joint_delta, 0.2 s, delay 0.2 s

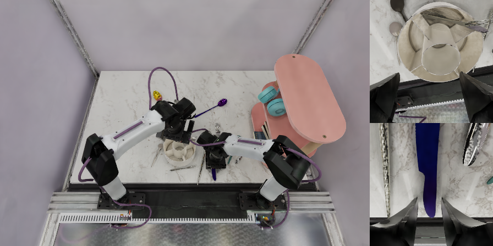R joints 49 94 50 -42 4 49, 147 -106 14, 9 1 -100, 0 -100 -1, 35. L joints -47 97 86 -67 -9 -31, 228 73 158, 24 -5 -97, -25 -97 -1, 86. Camera -144 24 956, 50 1 -87, 0 -100 -1

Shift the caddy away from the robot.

R500476534419497499501
